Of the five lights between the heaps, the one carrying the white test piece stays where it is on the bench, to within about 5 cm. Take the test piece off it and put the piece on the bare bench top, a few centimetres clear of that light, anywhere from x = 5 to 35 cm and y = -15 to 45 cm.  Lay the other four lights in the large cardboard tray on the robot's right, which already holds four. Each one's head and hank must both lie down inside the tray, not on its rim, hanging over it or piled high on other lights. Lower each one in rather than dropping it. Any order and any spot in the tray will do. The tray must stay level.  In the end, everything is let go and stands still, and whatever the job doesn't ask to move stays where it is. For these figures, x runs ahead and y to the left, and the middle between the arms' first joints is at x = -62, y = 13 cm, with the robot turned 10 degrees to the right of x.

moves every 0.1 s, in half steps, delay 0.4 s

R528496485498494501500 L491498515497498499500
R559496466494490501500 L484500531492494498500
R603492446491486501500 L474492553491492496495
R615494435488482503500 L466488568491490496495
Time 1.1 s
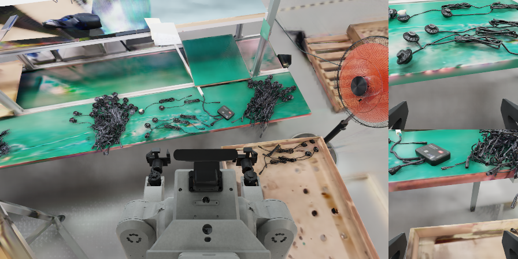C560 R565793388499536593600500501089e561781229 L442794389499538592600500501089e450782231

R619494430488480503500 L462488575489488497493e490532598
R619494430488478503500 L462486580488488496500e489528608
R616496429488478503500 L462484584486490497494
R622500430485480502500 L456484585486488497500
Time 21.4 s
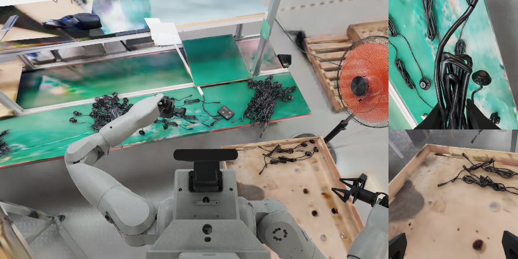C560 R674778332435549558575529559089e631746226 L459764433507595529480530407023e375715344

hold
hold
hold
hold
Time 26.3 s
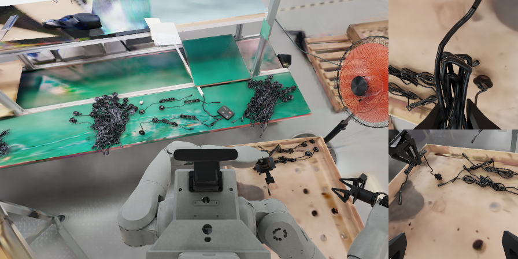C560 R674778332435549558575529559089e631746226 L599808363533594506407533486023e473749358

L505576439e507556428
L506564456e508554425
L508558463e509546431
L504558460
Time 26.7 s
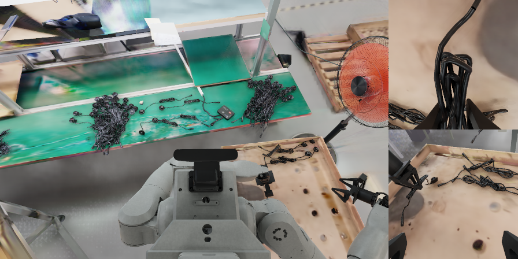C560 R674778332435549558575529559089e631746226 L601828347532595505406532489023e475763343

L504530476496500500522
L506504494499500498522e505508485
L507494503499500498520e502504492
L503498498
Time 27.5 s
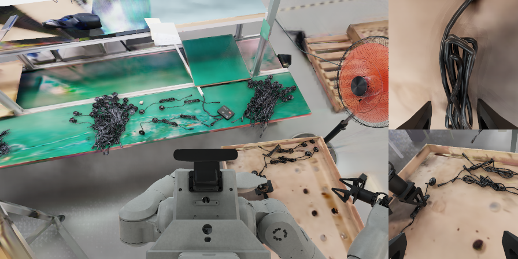C560 R674778332435549558575529559089e631746226 L602842340533594505406533488043e477773329

hold
hold
hold
hold
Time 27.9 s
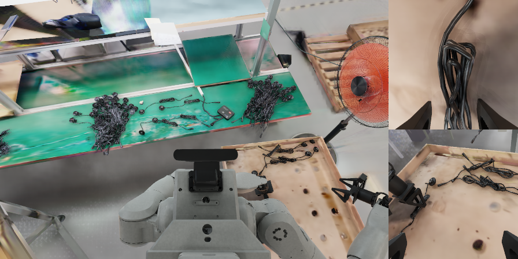C560 R674778332435549558575529559089e631746226 L602842339533594505406533488043e477773329

hold
L497470502
L493442504
L488402512
L482378528503496498500e471494522
L455384549503492501500e455494525
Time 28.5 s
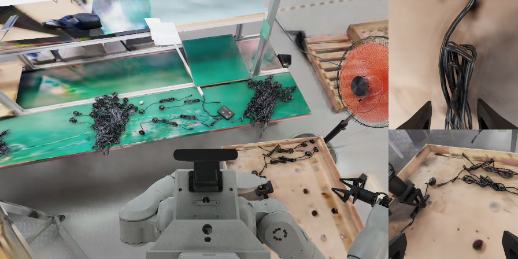C560 R674778332435549558575529559089e631746226 L602842339533594504406533488043e477773329

L436400553500488500500
L408434561499484503500
L394450576500478504500
L386460589501476506500
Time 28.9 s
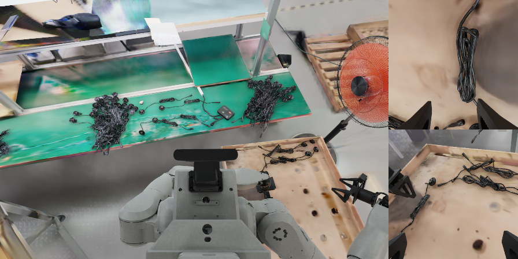C560 R674778332435549558575529559089e631746226 L599822341532595504406532487043e473771334

L388466585500476504500
L387466581499476505500
L387466581499476505500
L389464582500478504500e409466532
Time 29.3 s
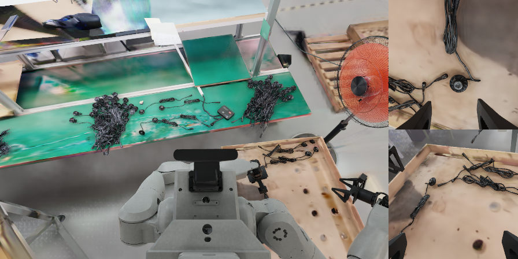C560 R674778332435549558575529559089e631746226 L583808352530595507408530476043e460770339

L387464581500478504500e409460532
L384464587501476506500
L386464589500474504500
L386472582499476505500
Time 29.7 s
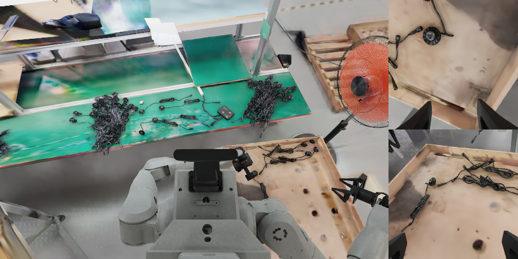C560 R674778332435549558575529559089e631746226 L562802367525596509412527461043e443767343

L384476578499476505500e413452515
L384480578499476505500e413448515
L381474589500476504500
L383478588500476504500
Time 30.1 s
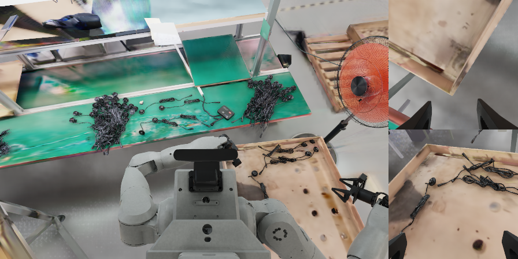C560 R674778332435549558575529559089e631746226 L541795383521597512419524447043e427760347

L383486581499476505500
L380492580497476507500e433454499
L379492579496476505500e436452499
L378486589500476504505
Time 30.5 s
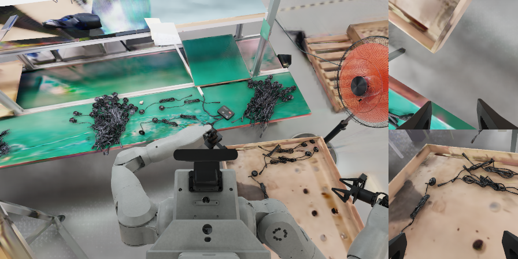C560 R674778332435549558575529559089e631746226 L520790398517598513427521435043e413752348

L379488590500476504505
L383498581498476504500
L384502578498476504500
L382502579498476504500e468464501
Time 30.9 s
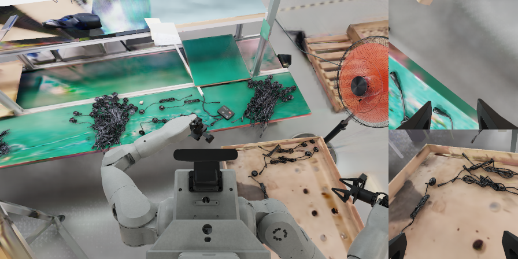C560 R674778332435549558575529559089e631746226 L499789412512599512438516424044e402746347

L380502580498476504500e473464505
L385494580498478504500
L395498574498480504500
L421500555499484503505
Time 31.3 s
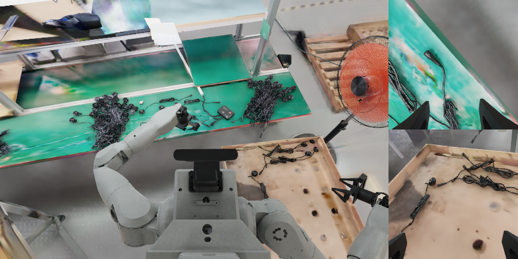C560 R674778332435549558575529559089e631746226 L477790427508599511450514414048e395741346

L442498540499488503505
L470496520
L489494509
L498494504
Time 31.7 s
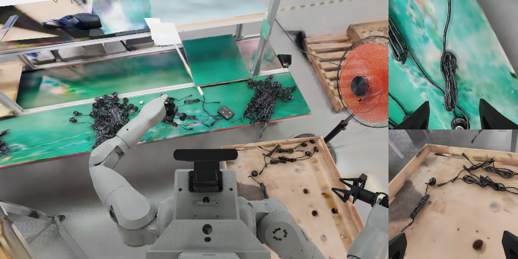C560 R674778332435549558575529559089e631746226 L456791441504599509462510408049e392736347

L498494501
L499494503
L499496503
hold
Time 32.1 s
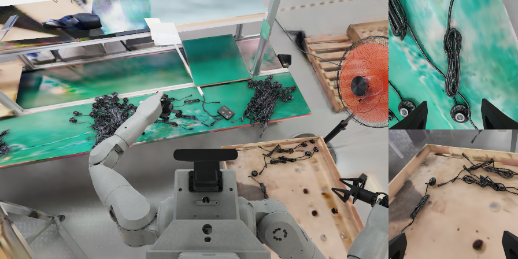C560 R674778332435549558575529559089e631746226 L451791445502600509466509406052e392735348

hold
hold
hold
L504524500
L510548501
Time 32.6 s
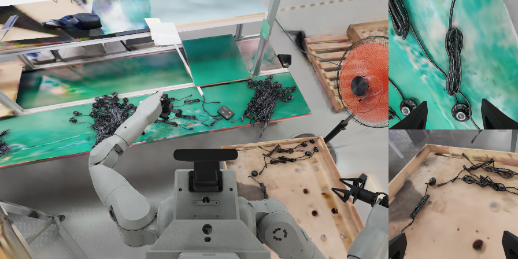C560 R674778332435549558575529559089e631746226 L451790445502600510466510406052e392735348

L514578501500502500495
L523602495497504499495
L521600492
L516582495
L508556502
L505540504
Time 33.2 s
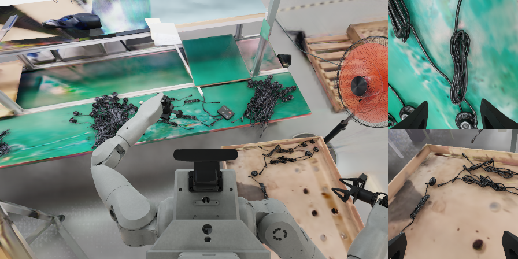C560 R674778332435549558575529559089e631746226 L452798447504599511466512407049e394737348

L501522502501502502460
L500510500501502502460
L500504500501500502468
L500504500500500500480
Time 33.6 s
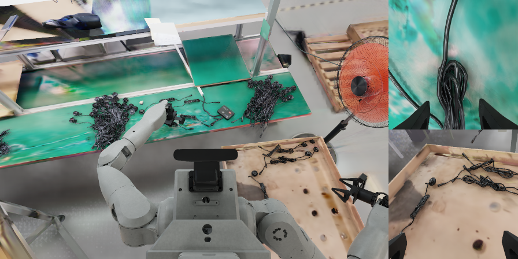C560 R674778332435549558575529559089e631746226 L454813446504600509465510407047e399743348

L502504499500500500480
L501504497500500500480
L501504497
hold
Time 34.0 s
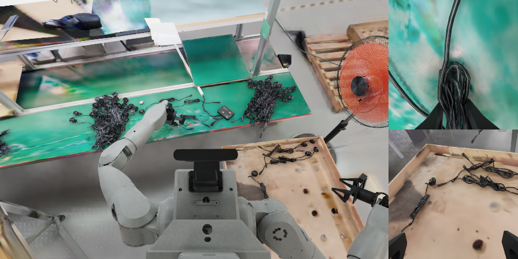C560 R674778332435549558575529559089e631746226 L454814447504599510465510407022e400743348

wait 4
L497478495
L495452491
L493414488502500499490
L483386492506500499490
L483364492510500496490
L484362489511500498490
L488368477510504496490
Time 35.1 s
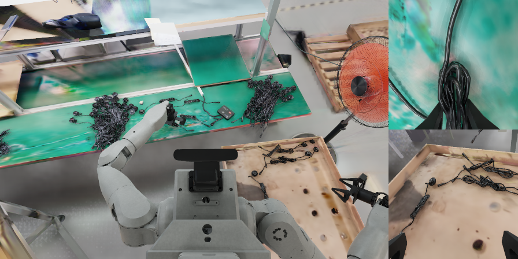C560 R674778332435549558575529559089e631746226 L456812445504600509464509407022e399743347

L492372472511506495490
L491372470511504495490
L490372469511504495490
L493380469511506495490
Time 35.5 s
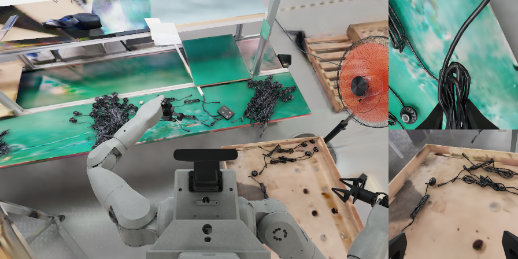C560 R674778332435549558575529559089e631746226 L454788440505599513463514408022e388735345

L495386473512506497490
L495410480510502496490
L495428484507502496490e470454493
L495460491e479464496
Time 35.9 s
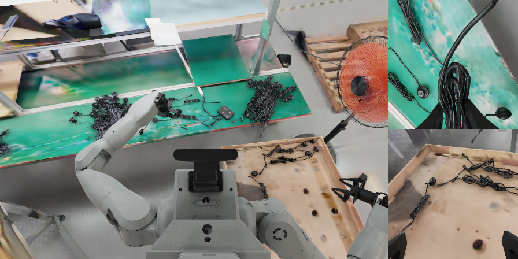C560 R674778332435549558575529559089e631746226 L454768434508598518460520411022e380729342

L491474501
L494484506
L498490504
L498490504
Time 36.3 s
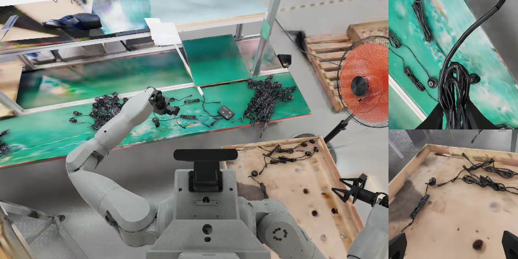C560 R674778332435549558575529559089e631746226 L454751429512597523457526413022e375722340

L499494503
L499494503
L499494503
L498496501
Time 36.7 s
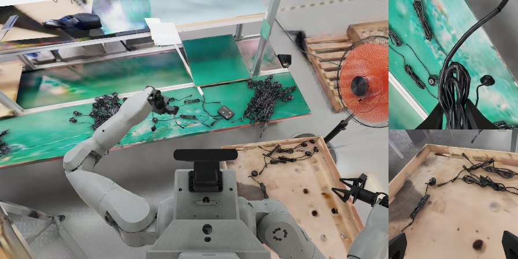C560 R674778332435549558575529559089e631746226 L453750429512597523458526413022e374720339

hold
hold
hold
L528504488500504500490
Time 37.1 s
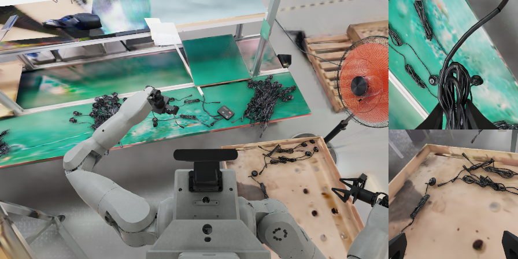C560 R674778332435549558575529559089e631746226 L453749429512596524458526413022e374719339

L555508476502508499490
L592514458502514499490
L620522448500518500490
L633526442500520500490e545510543
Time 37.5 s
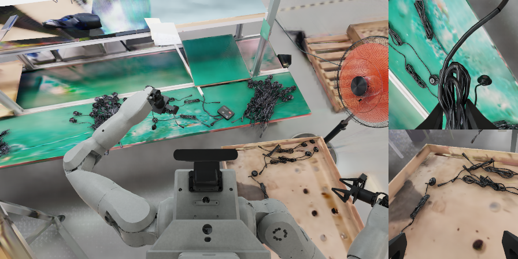C560 R674778332435549558575529559089e631746226 L453749429512596524458527413022e374720340

L633522442501522497490e549508545
L628512445503522498490
L629506450503520498490
L634514446502520499490
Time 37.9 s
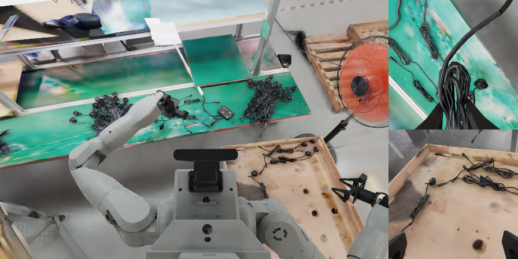C560 R674778332435549558575529559089e631746226 L470751422514596525451528417022e379722344

L635520441499520498490
L632518440501520497490e578506551
L631516441502520499490e581500549
L628512445502522499490
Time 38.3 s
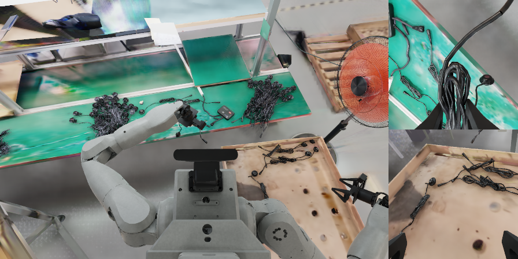C560 R674778332435549558575529559089e631746226 L494755411518595524441530425022e389725352

L631510446503522498490
L630524444502522499490
L629534442500524500490
L627536443498528501490e607508529
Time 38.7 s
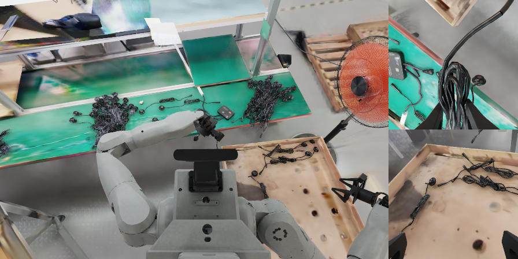C560 R674778332435549558575529559089e631746226 L518760400521595521432530433022e404727361

L627542443498530501490e609506525
L623548444498532504490
L621548449499534503490
L618560447499536505490
